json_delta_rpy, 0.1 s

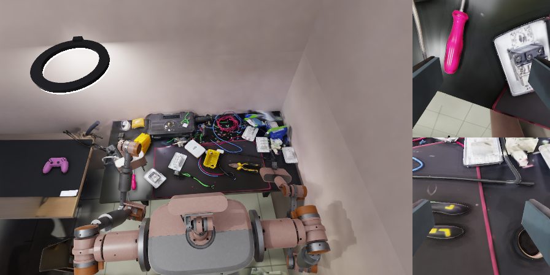R 431 -404 99, 75 -2 -66, -12 -99 -10, 70. L 450 345 111, 0 1 -100, 40 -92 -1, 69. Camera -158 -16 1353, 55 -3 -84, -7 -100 -1

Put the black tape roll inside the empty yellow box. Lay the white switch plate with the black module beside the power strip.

{"right": {"position": {"x": 5.7, "y": -2.1, "z": 4.8}, "rotation": {"roll": 2.0, "pitch": 6.1, "yaw": -2.2}, "grip": 0.84}, "left": {"position": {"x": -0.1, "y": -18.2, "z": -1.2}, "rotation": {"roll": 0.1, "pitch": 0.0, "yaw": 5.3}, "grip": 0.82}}
